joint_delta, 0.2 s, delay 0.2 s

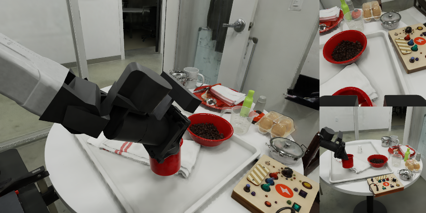R joints -32 83 44 5 -19 -3, 357 -160 138, 84 -14 -52, -24 -96 -14, 4. Camera 83 -366 449, 63 59 -50, 70 -71 4

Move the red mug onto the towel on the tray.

R418476421580438473496
